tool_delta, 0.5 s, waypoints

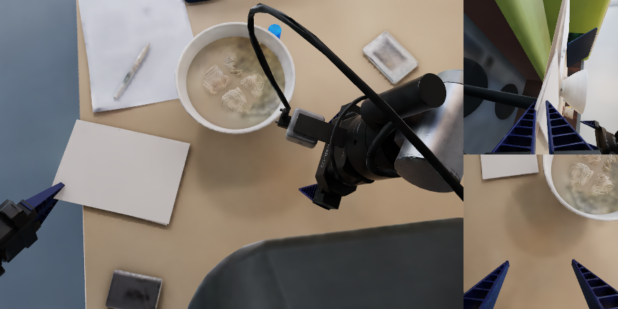R 127 760 195, -41 90 11, 33 3 95, 93. L -312 878 175, 54 33 78, 19 -94 27, 15. Camera 885, 0 96 26, 100 0 0

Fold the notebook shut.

R467551475492496516501 L499500500500499500485
